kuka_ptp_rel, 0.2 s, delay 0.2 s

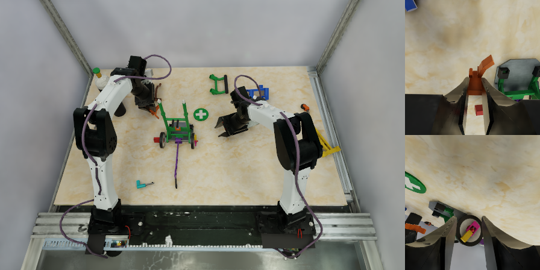R joints 22 111 75 -35 -14 89, 368 -83 48, 19 35 -92, -88 -35 -31, 34. L joints -9 124 109 -56 6 -12, 461 208 87, 30 -15 -94, 0 -99 16, 17. Camera -158 -46 946, 49 4 -87, 1 -100 -4

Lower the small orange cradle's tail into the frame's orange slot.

R: PTP_REL {A1 0.37, A2 0.18, A3 -2.62, A4 9.57, A5 -0.17, A6 -2.91}
R: GRIP(34.3)
L: PTP_REL {A1 -1.31, A2 0.96, A3 1.27, A4 1.28, A5 -1.12, A6 -9.15}
L: GRIP(2.6)
